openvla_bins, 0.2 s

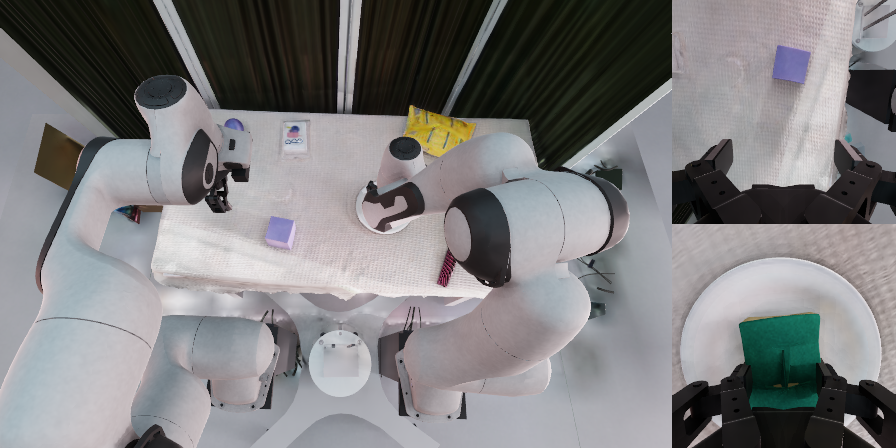R 150 -55 1115, 0 34 94, 87 46 -16, 48. L -236 -79 814, 1 31 95, -2 95 -31, 85. Camera 1060, 1 -33 -94

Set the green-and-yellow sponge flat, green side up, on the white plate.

128 128 128 128 128 128 48 128 128 128 128 128 128 255
